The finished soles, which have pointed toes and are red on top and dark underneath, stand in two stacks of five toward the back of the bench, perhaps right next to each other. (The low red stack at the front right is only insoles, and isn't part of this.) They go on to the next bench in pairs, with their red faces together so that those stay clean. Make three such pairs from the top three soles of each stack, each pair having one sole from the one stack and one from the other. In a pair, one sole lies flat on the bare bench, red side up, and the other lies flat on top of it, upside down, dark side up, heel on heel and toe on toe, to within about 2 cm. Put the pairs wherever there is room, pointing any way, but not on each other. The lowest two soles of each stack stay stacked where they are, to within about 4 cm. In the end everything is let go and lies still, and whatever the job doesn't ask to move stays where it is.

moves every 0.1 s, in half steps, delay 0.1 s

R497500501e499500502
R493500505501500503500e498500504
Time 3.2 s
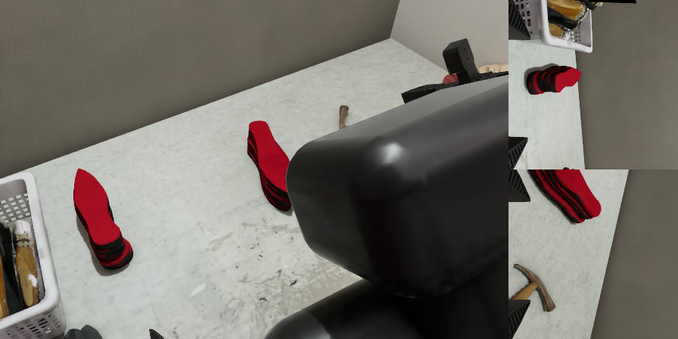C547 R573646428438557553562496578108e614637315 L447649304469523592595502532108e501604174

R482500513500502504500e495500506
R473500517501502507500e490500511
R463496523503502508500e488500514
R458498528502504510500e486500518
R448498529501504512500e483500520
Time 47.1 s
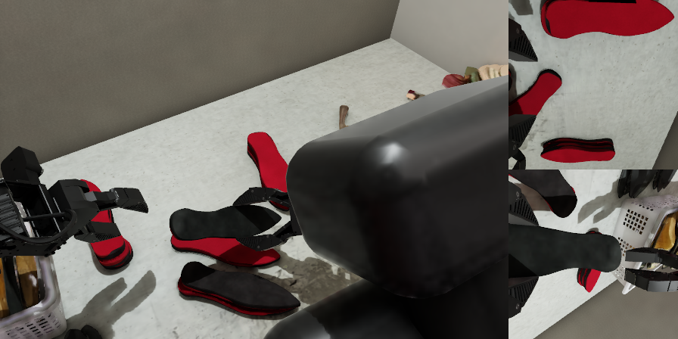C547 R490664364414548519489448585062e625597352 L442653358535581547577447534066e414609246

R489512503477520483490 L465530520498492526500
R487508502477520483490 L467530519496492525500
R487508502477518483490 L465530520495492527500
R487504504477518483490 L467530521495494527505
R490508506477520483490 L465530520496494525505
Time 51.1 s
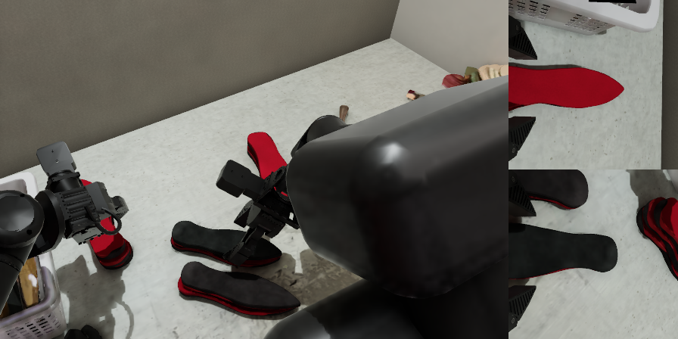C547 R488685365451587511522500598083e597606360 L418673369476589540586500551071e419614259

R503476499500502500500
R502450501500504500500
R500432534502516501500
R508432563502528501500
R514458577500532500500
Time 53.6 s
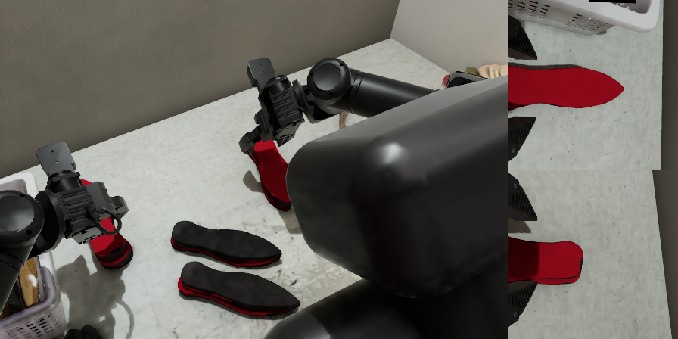C547 R505673428483588544593499537074e587602363 L418673369476589540586500551071e419614259

R499494520501508503500
R501494519501508503500
R501496516
R501496516500506500500
R501494516500506500500
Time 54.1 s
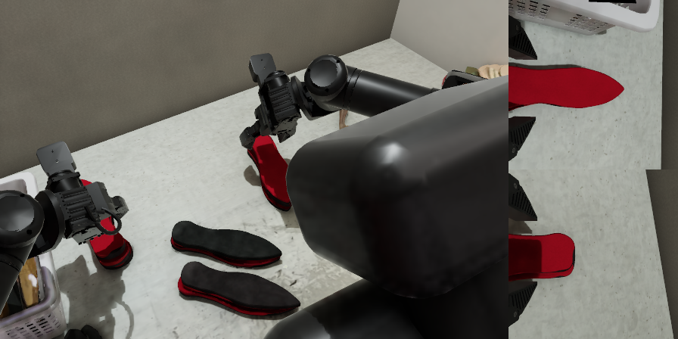C547 R506673432485588544595500531074e585602363 L418673369476589540586500551071e419614259

R499494515500506500500
R499494511
R495494504
R496494503
R497494501
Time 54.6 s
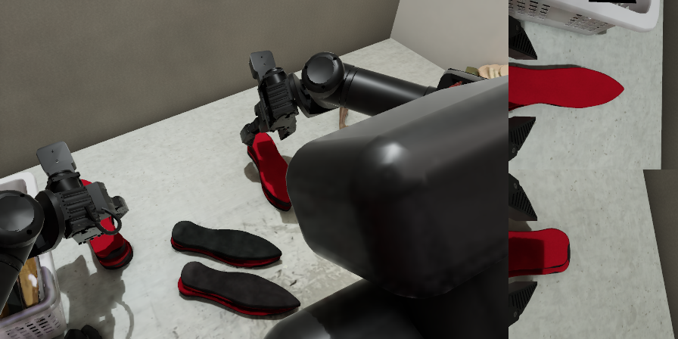C547 R506673434487589545596499529074e583601363 L418673369476589540586500551071e419614259

R497496501
R497496501
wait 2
R500516496502498501500
R500534491502496501500
R506548489
R505548494
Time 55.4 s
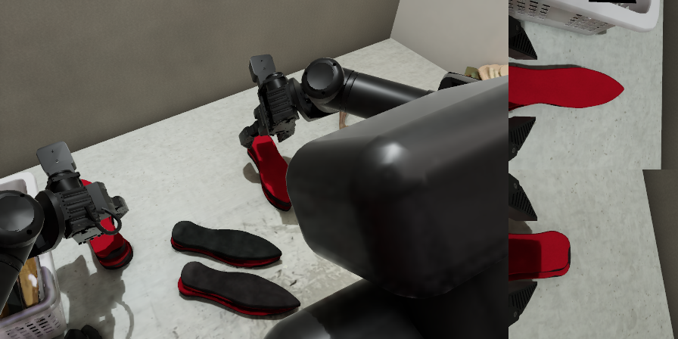C547 R505676434485588546595500530074e584603363 L418673369476589540586500551071e419614259

R504530497498500499460
R503516495498500499460
R502506496498500499460
R502506496498498499460
R502506496500498500460
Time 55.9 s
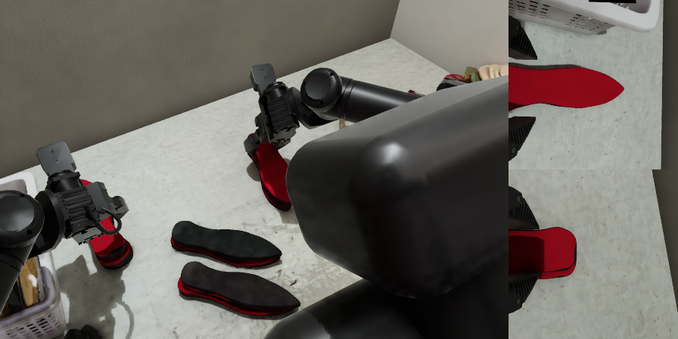C547 R506680434486588545595500530054e583604362 L418673369476589540586500551071e419614259

R502506496500500500460
R502478496
R501452498
R480434492502486501490
R460428481502476501490
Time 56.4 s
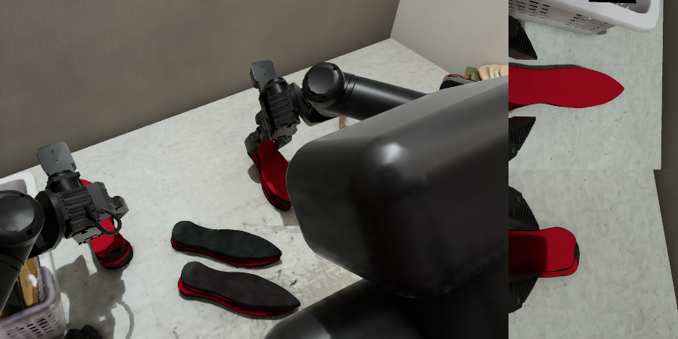C547 R506676432486589544595500532054e584603362 L418673369476589540586500551071e419614259

R448462466502468501490
R443492463502466501490
R463506472500476500490
R462504473500476500490
R453506469503468499490
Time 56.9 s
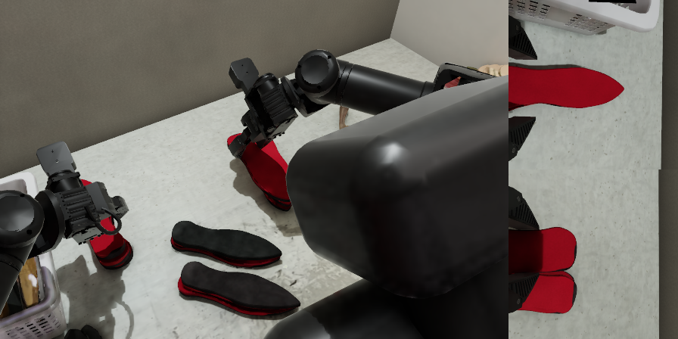C547 R495672423475589538584500554054e582600364 L418673369476589540586500551071e419614259

R460504472503476499490
R462502473503476499490
R451506465500468500490
R460504472500478500490
R463502476503478499490
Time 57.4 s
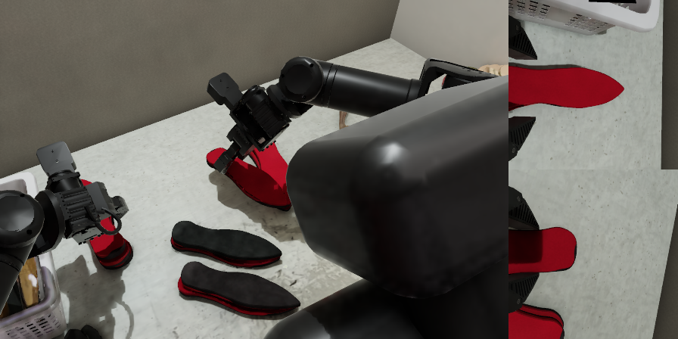C547 R484675414467589530568500574054e577598364 L418673369476589540586500551071e419614259

R454508467502468501490
R462504473500476500490
R465504477501478498490
R455506470503470499490
R461504471503476499490
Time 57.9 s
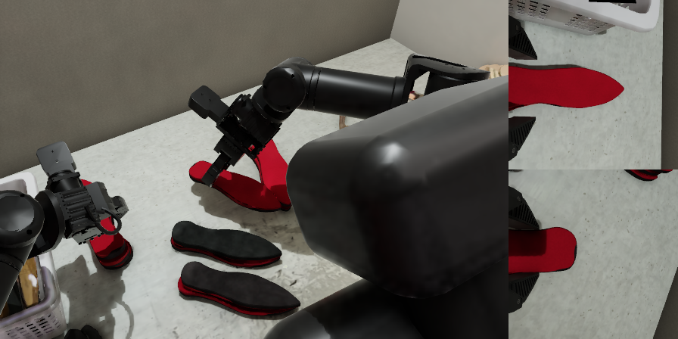C547 R474678406461589521549501587054e571596364 L418673369476589540586500551071e419614259

R470504480503482499490
R471504482500480500490
R469502482500482500490
R476498490502486501490
R481498492502490501490
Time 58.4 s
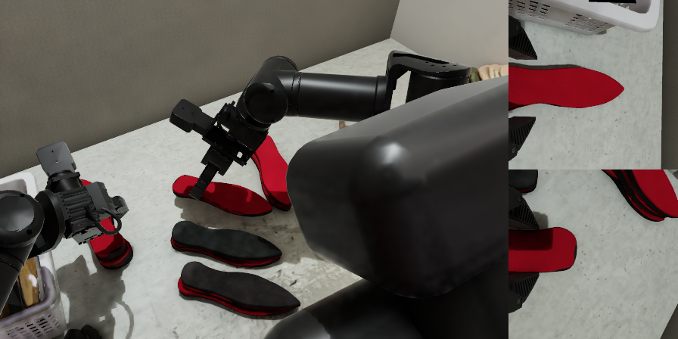C547 R467680399458590514533501595054e565594363 L418673369476589540586500551071e419614259

R487498495503492499490
R485496494502492501490
R484496496502492501490
R488496498502494501490
R487496495502494501490
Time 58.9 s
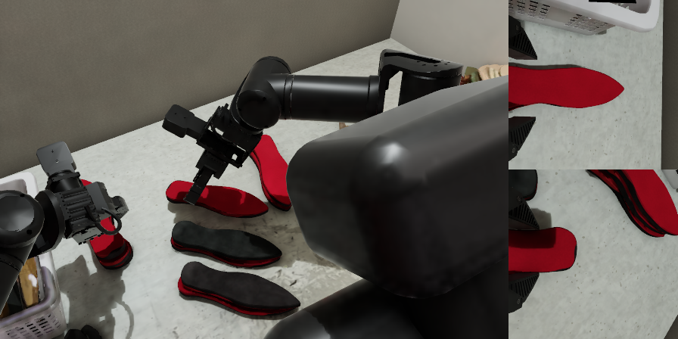C547 R464681397458590511526501597054e562593363 L418673369476589540586500551071e419614259

R487498495502492501490
R489496499502494501490
R494494503
R497494505
R495494504
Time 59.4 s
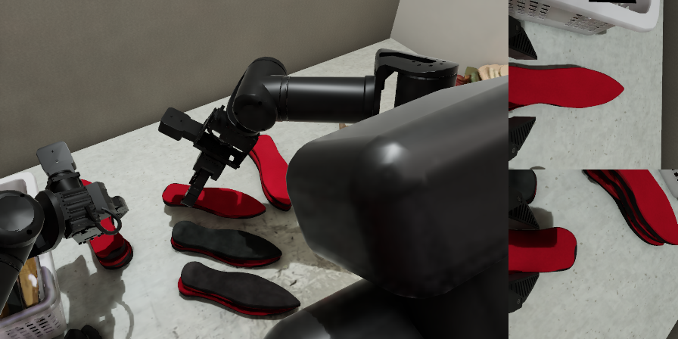C547 R462681395457590509522501598054e561593363 L418673369476589540586500551071e419614259

R497494505
R498494504
R498496504
hold
hold
hold
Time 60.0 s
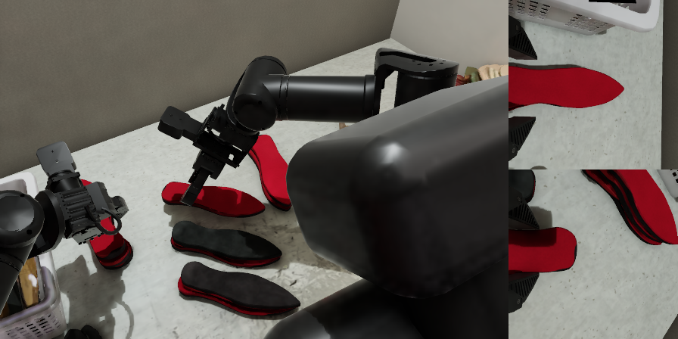C547 R462681396457590510522500598054e561593363 L418673369476589540586500551071e419615259

hold
R500518500 L499518497
R500534500 L499536497500498500500
R503548495 L501548494
R502548492 L505546496
R501530494498500499517 L502528496500500500460
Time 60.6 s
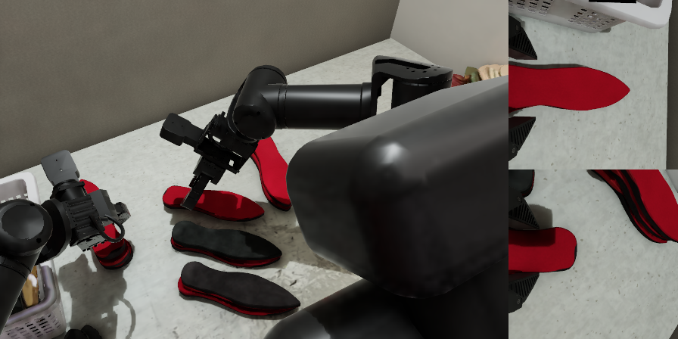C547 R461686397456589510522500598054e560595362 L418679369476588540585500552071e420616259

R503514495498500499517 L502512496500500500460
R502504496500500500515 L501504498500500500460
R502504496500500500507 L499502497500500500460
R502506496 L499502497500500500460
R502506496 L499502497500500500460
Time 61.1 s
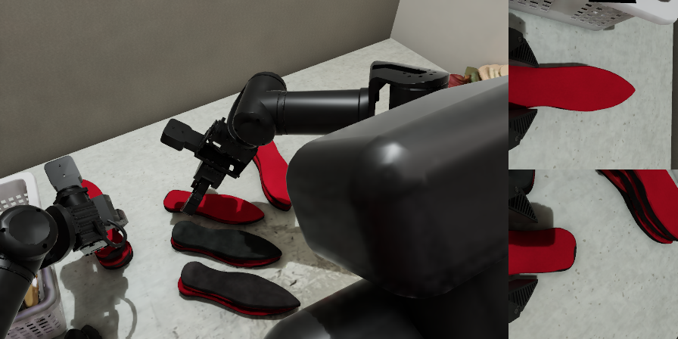C547 R461689396456589510522500598070e560596361 L418681369476588541586500552052e421617258

R502504496
hold
R500474500505496503500 L499486497499500497490
R500446500510492507500 L501468498499502493490
R504424497518484516500 L504442500502504488490
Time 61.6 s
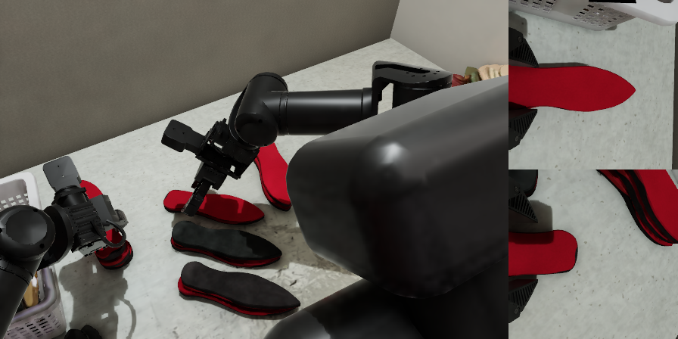C547 R462686396455589511520498598070e563596362 L419680368478589540586498551052e420616258

R509420491523480521500 L505422503507504483490
R521440482526478520500 L519430499507506479490
R525458475526478520500 L533444493507508474490
R530474468524478519500 L544458489507508474490
R532476469524478519500 L542462484507508474490
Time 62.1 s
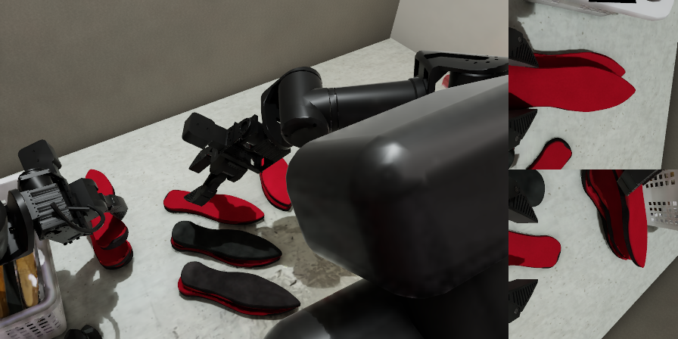C547 R464670393437575519504478598070e584594366 L425666366498590544586479546052e416612255

R532474469524478519506 L550468483505508473490
R533476468524478519506 L545468483505508473490e499504481
R531478467524478519506 L550466483507508474490
R531478467524480519500 L547466484507508474490
R532476469524480519500 L547466484506508471490
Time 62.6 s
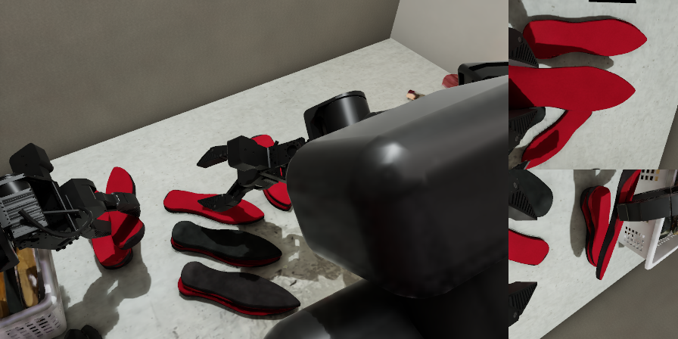C547 R471661386420556521492455589075e603594363 L438658361523585547582457538052e415611249

R532476469524480519500 L545468483505508473490
R533478472522480518500 L545470483505508473490
R531478471522478518500 L548468482505508473490
R531476476524480519500 L548468482505508473490
R532478478525482517500 L548466482505508473490
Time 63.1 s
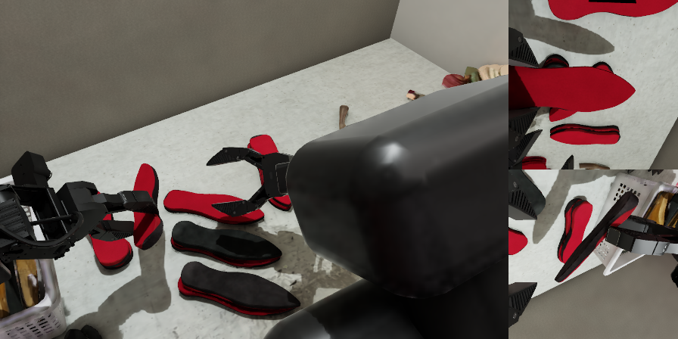C547 R477652378407535514486434574076e615594359 L451651356547574547570436530052e415612245

R531478476525480517506 L549466480506508471490
R530476477524480519506 L549468480506508471490
R531476480524480519506 L549468480505510473490
R530476477524480519500 L548466482505510473490
R529476479526480520500 L549466485506508471490
